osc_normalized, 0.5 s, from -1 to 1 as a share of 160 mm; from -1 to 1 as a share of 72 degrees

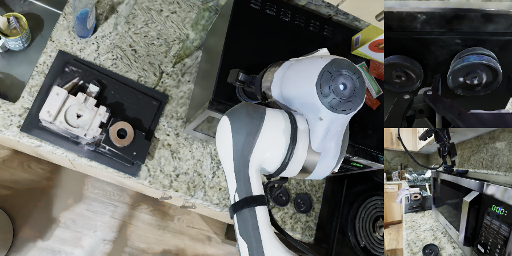R 696 -115 326, 33 -11 -94, 29 96 -1, 82. Camera 452 208 1006, 21 -25 -95, -5 -97 24

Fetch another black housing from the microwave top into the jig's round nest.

[0.002, -0.006, 0.004, -0.004, -0.003, 0.000, 0.03]
